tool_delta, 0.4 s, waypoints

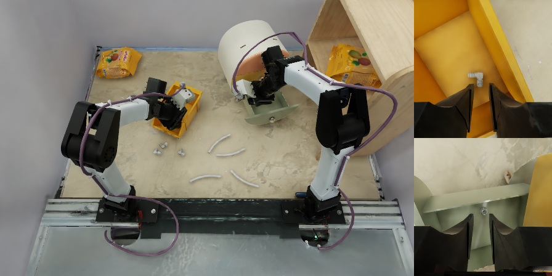R 176 798 568, -45 88 13, -22 -25 94, 25. L -124 851 509, 50 80 35, 61 -3 -79, 27. Camera 879, -1 89 46, 100 1 0

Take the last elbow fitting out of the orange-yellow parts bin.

R500500500500500500501 L496497508501499498499
